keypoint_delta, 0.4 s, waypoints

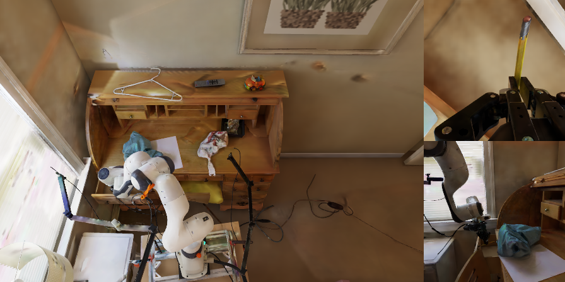R -600 1699 784, 1 97 24, -68 18 -71, 6. Camera 1838, 0 83 56, 100 -1 0

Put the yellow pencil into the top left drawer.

R494581519485503487486496503
